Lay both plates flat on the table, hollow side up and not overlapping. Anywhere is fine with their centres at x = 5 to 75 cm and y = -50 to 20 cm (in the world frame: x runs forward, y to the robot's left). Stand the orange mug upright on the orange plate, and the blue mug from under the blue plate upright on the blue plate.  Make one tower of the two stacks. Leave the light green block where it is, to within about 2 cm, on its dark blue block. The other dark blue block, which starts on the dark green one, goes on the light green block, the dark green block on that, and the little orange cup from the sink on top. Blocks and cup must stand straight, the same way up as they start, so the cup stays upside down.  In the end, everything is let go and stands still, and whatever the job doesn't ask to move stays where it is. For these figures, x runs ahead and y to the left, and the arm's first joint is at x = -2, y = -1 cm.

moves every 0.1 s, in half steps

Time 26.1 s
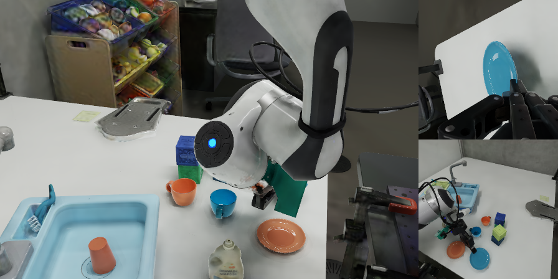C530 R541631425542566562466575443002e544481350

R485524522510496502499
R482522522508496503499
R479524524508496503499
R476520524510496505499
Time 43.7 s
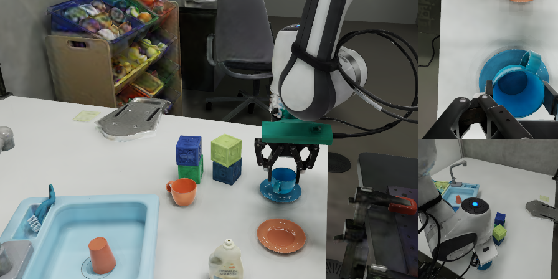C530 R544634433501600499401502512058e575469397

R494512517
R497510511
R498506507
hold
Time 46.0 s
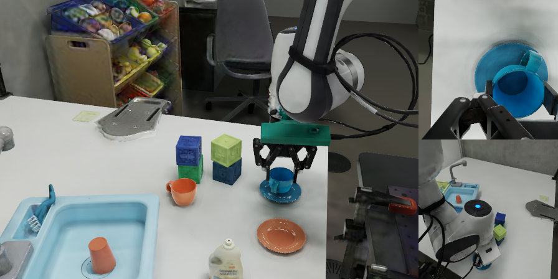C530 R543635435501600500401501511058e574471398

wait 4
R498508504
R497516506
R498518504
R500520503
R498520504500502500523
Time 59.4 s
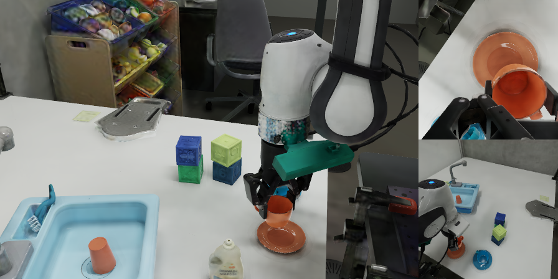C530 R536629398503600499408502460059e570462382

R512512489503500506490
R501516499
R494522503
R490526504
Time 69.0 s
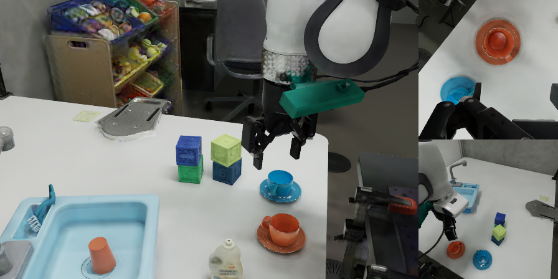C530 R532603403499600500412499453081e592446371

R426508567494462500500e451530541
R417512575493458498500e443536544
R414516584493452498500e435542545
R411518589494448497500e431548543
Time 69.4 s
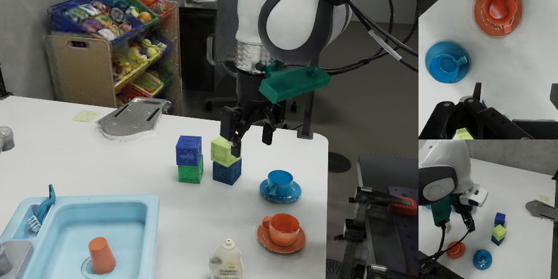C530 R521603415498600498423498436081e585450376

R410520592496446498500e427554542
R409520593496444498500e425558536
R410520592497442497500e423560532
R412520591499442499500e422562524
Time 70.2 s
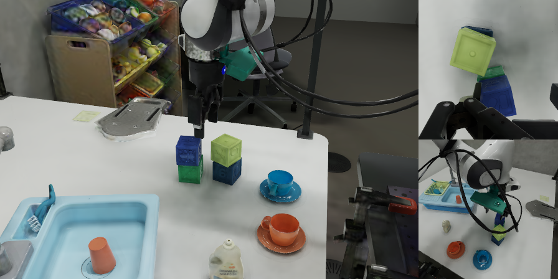C530 R499607442500600499468499405081e567465383

R432504550501454499500e446552500
R441502542501460499500e455546498
R452502530501468499500e463536498
R465500518499478499500e473526497
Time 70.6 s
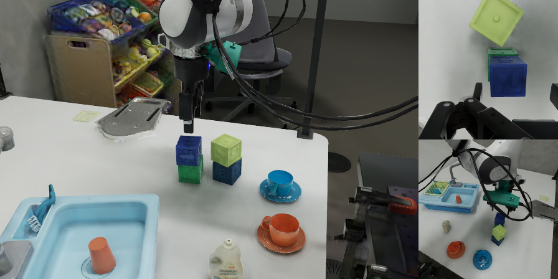C530 R491607448500600501486501401081e561471384

R478500509499486499500e485516498
R487498504497492500500
R493496498
R496496496
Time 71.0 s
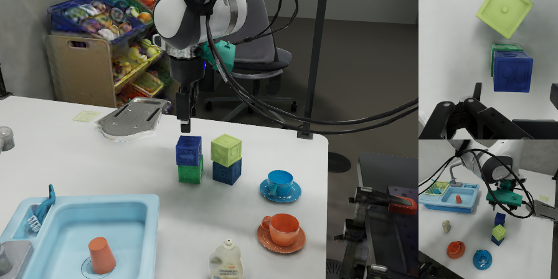C530 R489608450500600501490501401081e559473384

R497496494
R497496494
R496496496
R497496497
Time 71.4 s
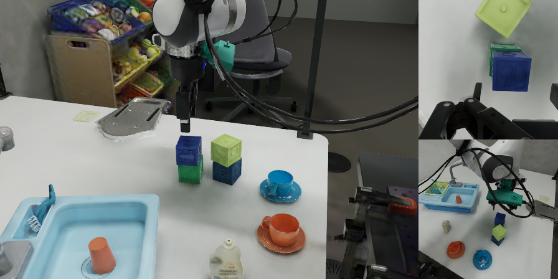C530 R489607449500600500491500400081e559473384

hold
hold
hold
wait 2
R497528500500502500500
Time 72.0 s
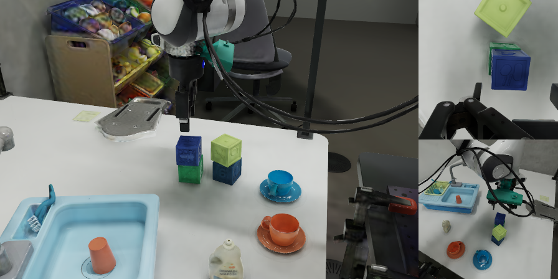C530 R489607449500600500491500400081e559473384

R496550501501506499500
R494552503
R491558505
R488554508504504502500
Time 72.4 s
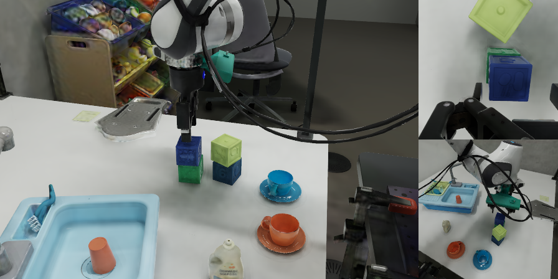C530 R490614448502600498490499400081e557477385

R488548508503506503500
R488542508504506504500
R487536506504504504500
R487524506504504504500
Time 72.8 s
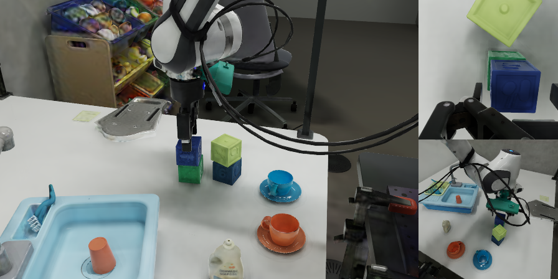C530 R490620448502600499490499401081e555480386

R487520504503504503500
R489518502501504504500
R490518501503504506500
R492522500503504506500
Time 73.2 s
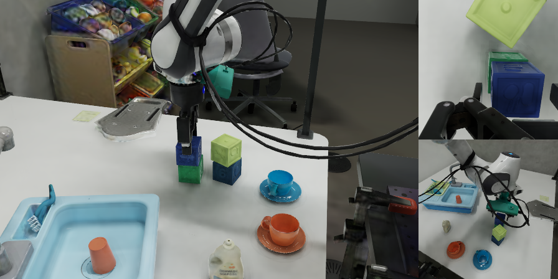C530 R490622449503600499489499401081e554482386

R492522500503504506500
R492518500
R490512498
R489506499
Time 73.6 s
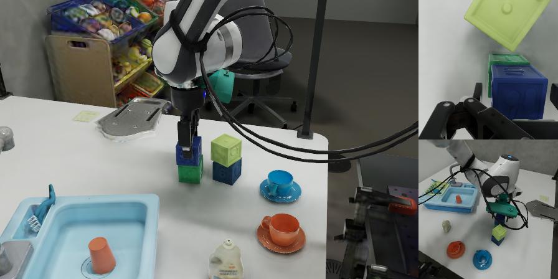C530 R490624449503600499489500401081e553483386

R489504499
R489502499
R489502499
R492502500
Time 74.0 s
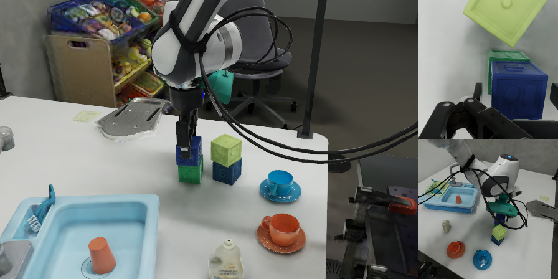C530 R489624449501600500489500401081e553483386

R497504500
hold
hold
hold
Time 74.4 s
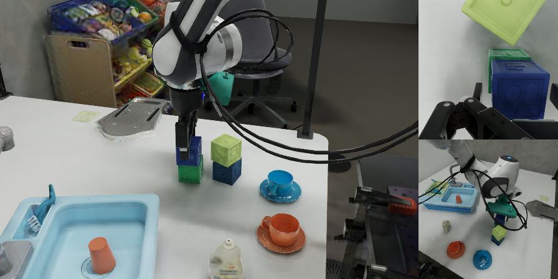C530 R489625449500600500488500401081e554484387

hold
hold
hold
hold
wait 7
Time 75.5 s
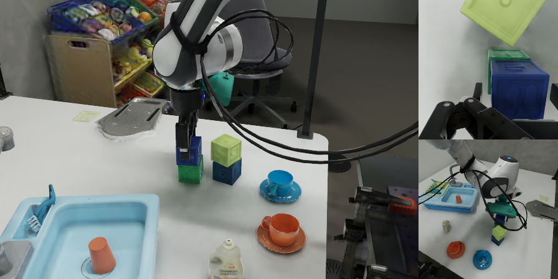C530 R489625449500600500488500401081e554484387

hold
hold
hold
R500496500500500500460
R500496500500500500460
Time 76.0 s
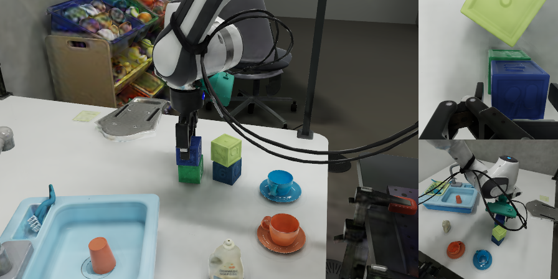C530 R489625449500600500488500401073e554484387

R500496500500500500460
R501496499500500500460
R501496499500500500460
R501498499499500499460
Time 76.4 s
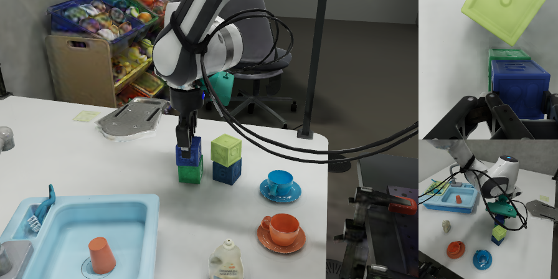C530 R489625449500600500488500401046e554483387

R501498499499500499460
R501500499499500499460
R501500499499500499460
hold
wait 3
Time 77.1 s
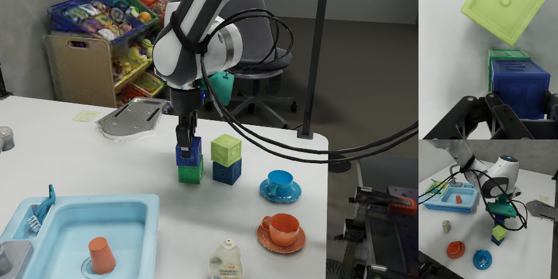C530 R489625449500600500488500401046e554483387

R501488499
R500476500
R499450501
R500428503
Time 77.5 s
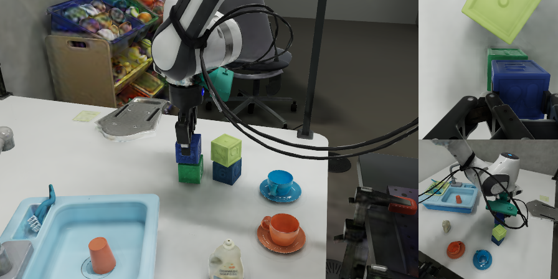C530 R488621449501600499488499401046e555481386

R507408502501510499490
R517398498501522499490
R544408498501536499490
R567424496500544500490
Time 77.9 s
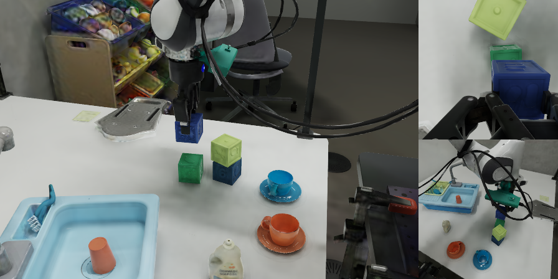C530 R490608450501600500476500403046e559473383

R588452496500550500490
R596472496500552503490
R571486492500540503490
R557500494501536504490
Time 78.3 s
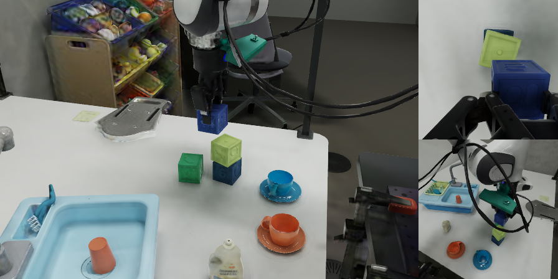C530 R504603450504600499454501411046e564466381

R543510496503532506490
R537514499504530507490
R530514503504526507490
R517516504504520507490
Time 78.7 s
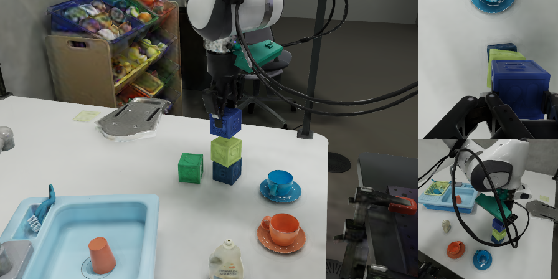C530 R511605450503600498442501418046e565464380

R504516504504514507490
R496516504504510507490
R493518507504508504490
R491520508504508504490
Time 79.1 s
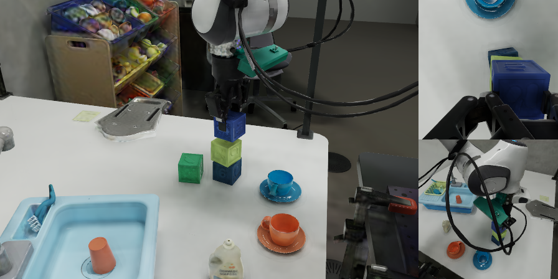C530 R513607449503600498439500421046e565464380

R490524509504508504490
R489526512505506506490
R488524514505504506490
R485520513505504506490
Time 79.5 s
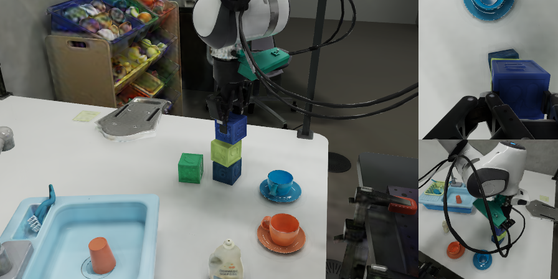C530 R514608448503600498437501422046e565465380

R485516513504502504490
R484514512504502504490
R482512513504502504490
R485512511
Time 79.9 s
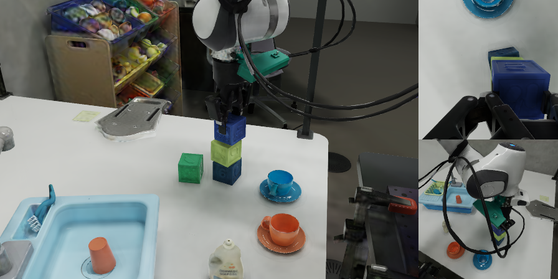C530 R513609449502600499436501423046e564465380

R488510511
R491506508
R494502508
R496498504
